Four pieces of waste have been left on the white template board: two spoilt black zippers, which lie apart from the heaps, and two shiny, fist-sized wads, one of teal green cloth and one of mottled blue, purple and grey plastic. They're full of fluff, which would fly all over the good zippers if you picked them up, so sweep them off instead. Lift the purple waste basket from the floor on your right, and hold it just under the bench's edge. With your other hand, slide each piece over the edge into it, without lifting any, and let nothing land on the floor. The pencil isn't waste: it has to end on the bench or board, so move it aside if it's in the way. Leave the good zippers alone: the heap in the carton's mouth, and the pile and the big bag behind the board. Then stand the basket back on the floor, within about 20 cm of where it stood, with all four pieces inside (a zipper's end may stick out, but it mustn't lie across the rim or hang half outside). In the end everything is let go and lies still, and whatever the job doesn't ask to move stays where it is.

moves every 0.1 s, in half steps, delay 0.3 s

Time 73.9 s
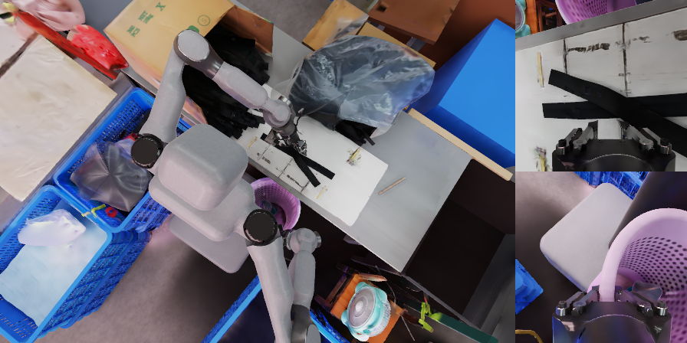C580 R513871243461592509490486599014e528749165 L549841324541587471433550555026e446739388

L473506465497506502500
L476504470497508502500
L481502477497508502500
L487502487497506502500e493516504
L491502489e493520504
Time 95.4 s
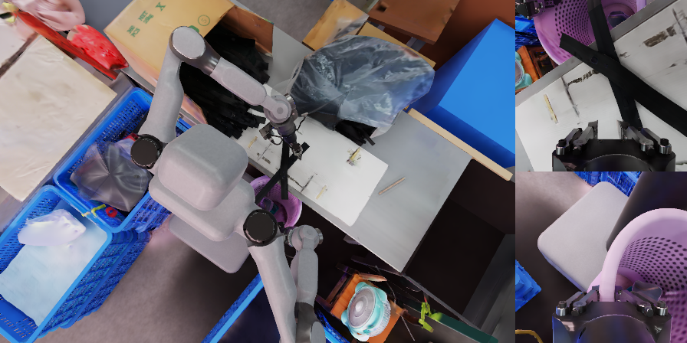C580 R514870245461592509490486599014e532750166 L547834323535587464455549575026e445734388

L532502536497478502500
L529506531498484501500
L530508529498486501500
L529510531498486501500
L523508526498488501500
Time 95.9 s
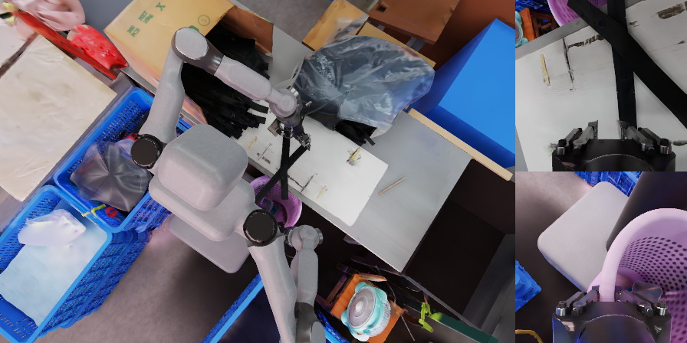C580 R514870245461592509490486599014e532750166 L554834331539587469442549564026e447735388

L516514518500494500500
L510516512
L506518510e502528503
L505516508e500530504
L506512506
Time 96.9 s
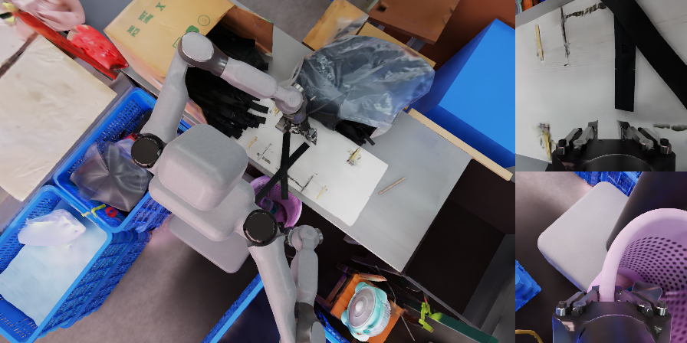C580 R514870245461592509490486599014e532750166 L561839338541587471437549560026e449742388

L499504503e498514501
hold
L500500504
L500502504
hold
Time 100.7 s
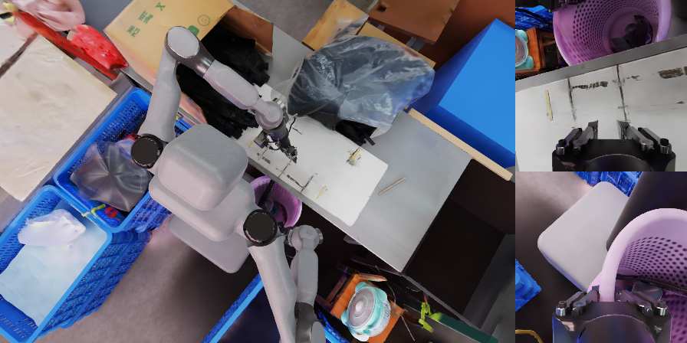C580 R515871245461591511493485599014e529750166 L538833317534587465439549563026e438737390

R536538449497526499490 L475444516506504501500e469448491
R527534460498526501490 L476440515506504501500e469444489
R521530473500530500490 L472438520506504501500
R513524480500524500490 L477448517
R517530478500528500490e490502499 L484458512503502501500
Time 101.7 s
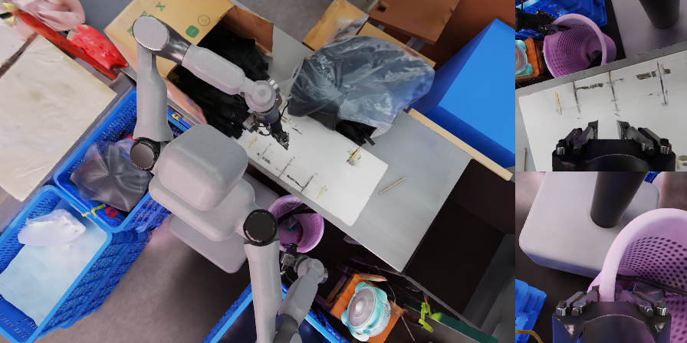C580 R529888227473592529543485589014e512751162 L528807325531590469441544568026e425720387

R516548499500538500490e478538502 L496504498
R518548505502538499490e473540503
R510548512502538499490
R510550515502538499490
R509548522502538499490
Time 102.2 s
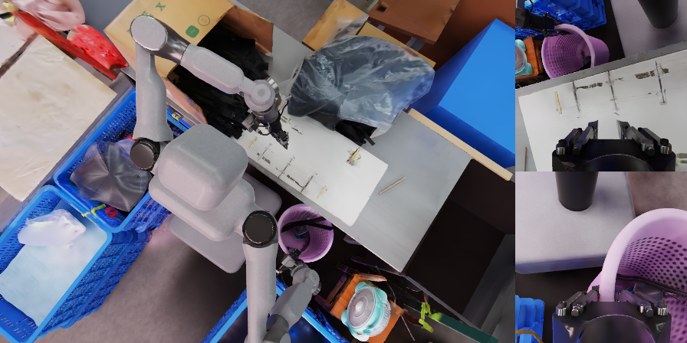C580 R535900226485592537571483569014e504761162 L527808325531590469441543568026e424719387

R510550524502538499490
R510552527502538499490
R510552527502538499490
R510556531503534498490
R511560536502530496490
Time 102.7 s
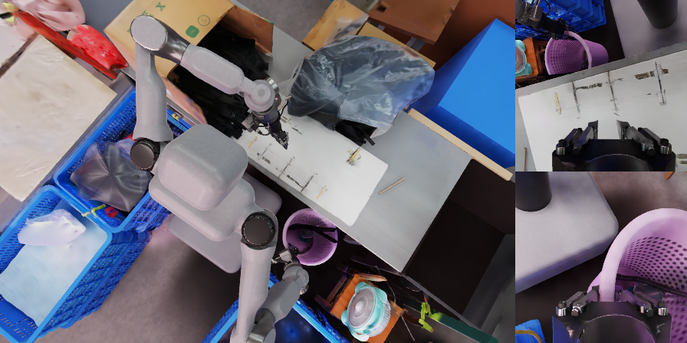C580 R538913231501591540590482540014e493775166 L527808325531590469441543568026e424719387

R509548530501524497490
R509548530501522497490
R513558532500524496490e495554529
R509558537502522496490e501552528
R508558535501522497490
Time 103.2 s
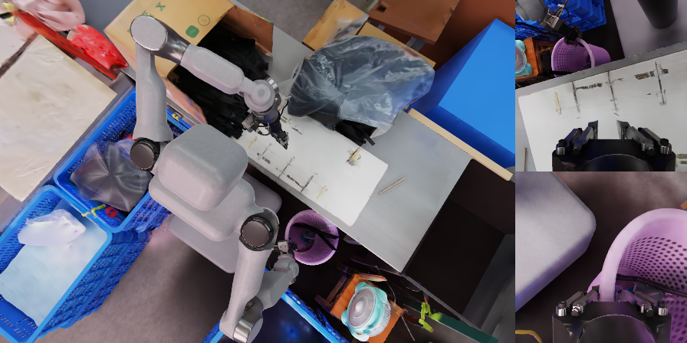C580 R541928239516591539597478512014e484791174 L527808325531590469441543568026e424719387

R511562536500526496490
R509558537501524497490
R510558534501524497490e514548534
R515562531500526496490e524548535
R508558528500520496490
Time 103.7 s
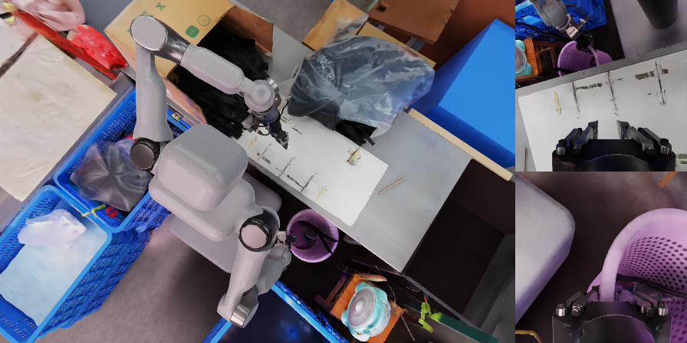C580 R544941248526590536597475493014e482804183 L527808325531590469441543568026e424719387

R507558526501516497490
R510564524499514498490e528548541
R514568526499514498490e541548543
R509546518
R507544512499508498490
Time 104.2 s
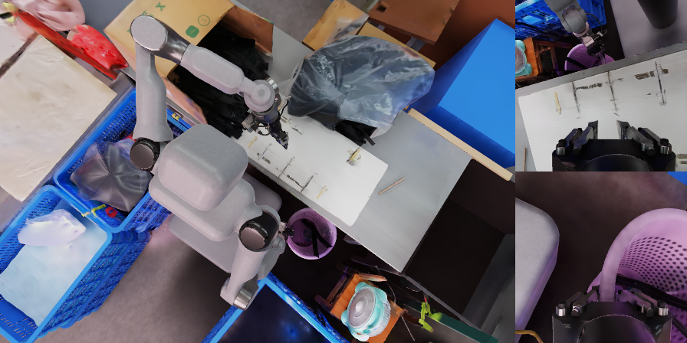C580 R547956255536588530592471473014e483816193 L527808325531590469441543568026e424719387

R509548511498512497490
R508546516499512498490e531530537
R508526505e539514509
R507520503
R503524505497502499490
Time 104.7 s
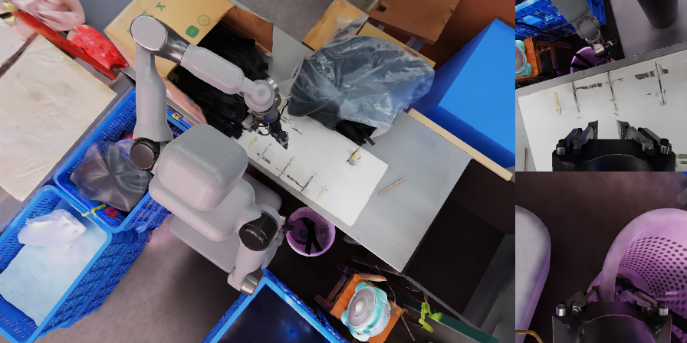C580 R550968260540588526588470464014e489825203 L527808325531590469441543568026e424719387

R503516505
R501514506e525506506
R504516502e532506506
R505516504500500500490
R504510502
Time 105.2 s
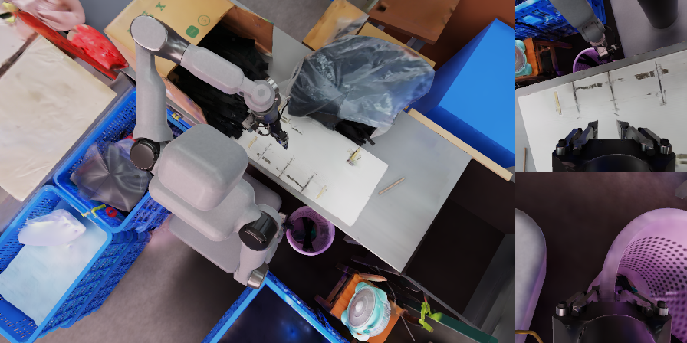C580 R551973260541588524587469463014e494828207 L527808325531590469441543568026e424719387

R500508500
R503510501e521504503
R502512503500502500490e525506506
R504512502
R503510501
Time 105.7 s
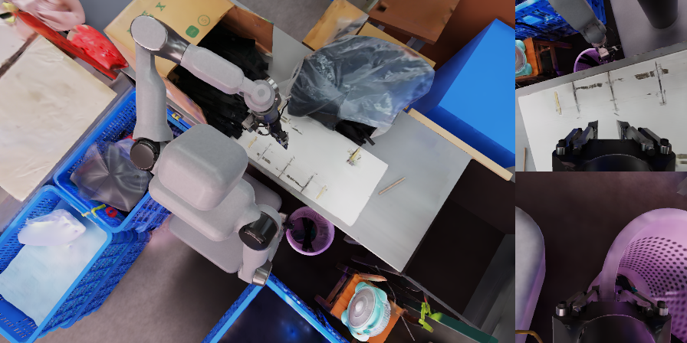C580 R551975261541588524587470461014e497829208 L527808325531590469441543568026e424719387

R503504501
hold
hold
hold
hold
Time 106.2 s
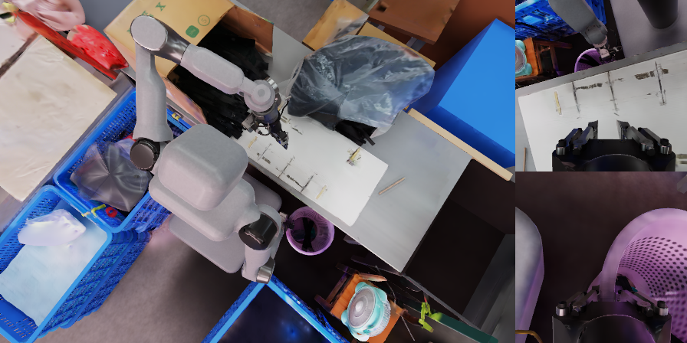C580 R551977261541588523587469461014e500830210 L527808325531590469441543568026e424719387

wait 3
R500500500500500500540
R500500500500500500540
R500500500500500500535
R499502498500500500516
hold
hold
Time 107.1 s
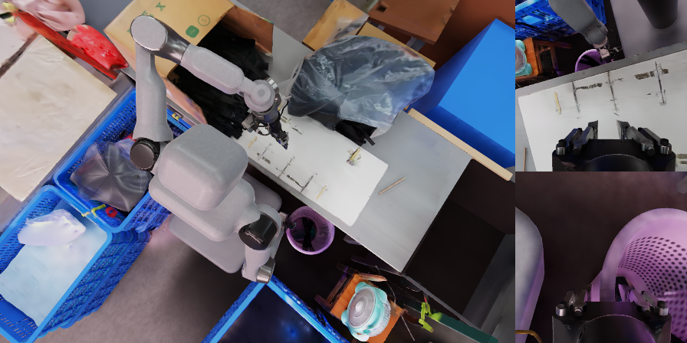C580 R551977261541588523587469461051e500830209 L527808325531590469441543568026e424719387

R498502497
hold
R492474495
R489446493
R489416493
R490396495
R493390488506494501500e510426406
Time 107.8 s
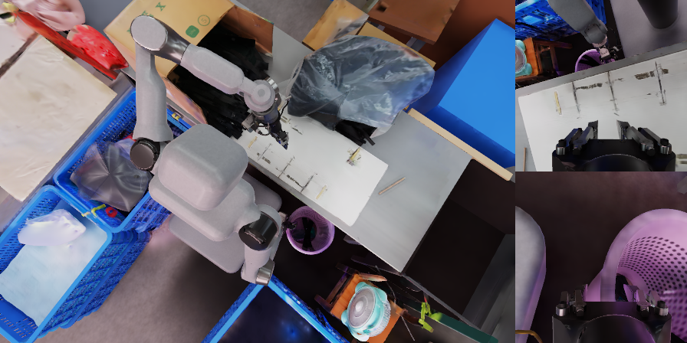C580 R549971259541588522587469462055e499824202 L527808325531590469441543568026e424719387

R498392482509486506500e532416404
R503396475508480509500
R500400474508480509500
R505418478506482506500
R502436485506486506500
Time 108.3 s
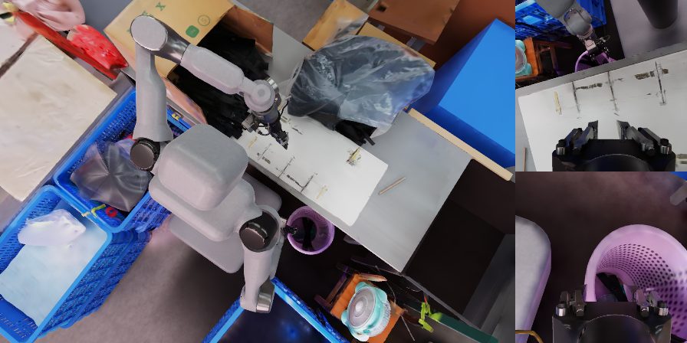C580 R547948254535589529591475468055e501809184 L527808325531590469441543568026e424719387

R500466496505494504500
R503488498
R500496504
R499498503
hold
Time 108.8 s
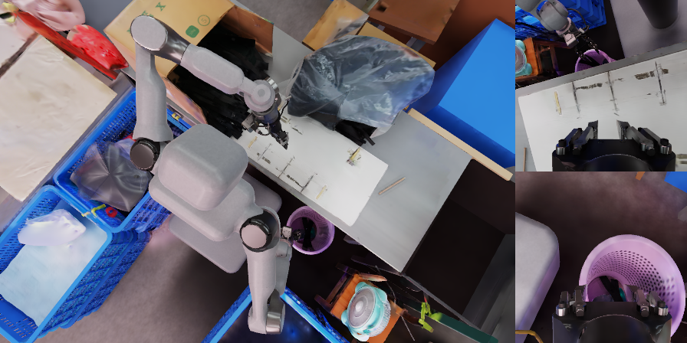C580 R548935250528589535595479476055e507796173 L527808325531590469441543568026e424719387

hold
hold
hold
hold
hold
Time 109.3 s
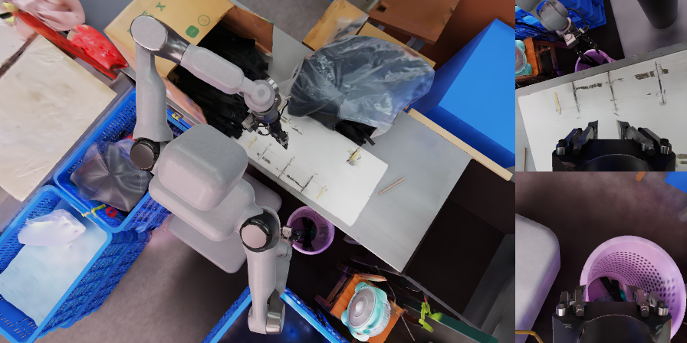C580 R548935250528589535595479476055e507795173 L527808325531590469441543568026e424719387

hold
hold
hold
hold
hold
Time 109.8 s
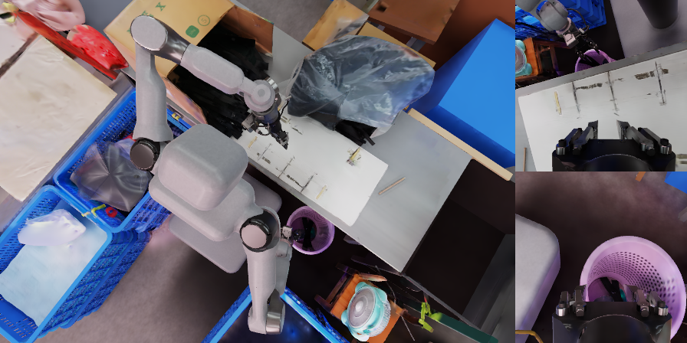C580 R548935250528589535595479476055e507795173 L527808325531590469441543568026e424719387

hold
hold
hold
hold
hold
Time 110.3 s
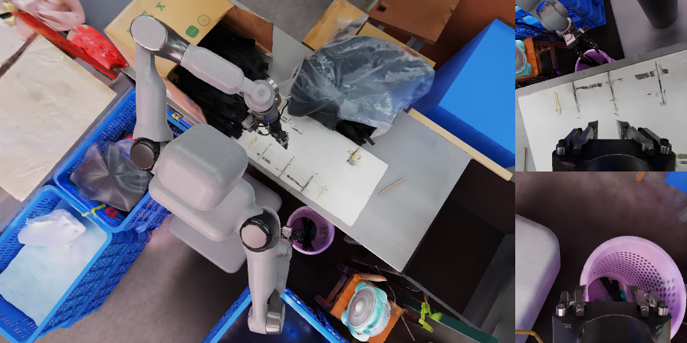C580 R548935250528589535595479476055e507795173 L527808325531590469441543568026e424719387

done
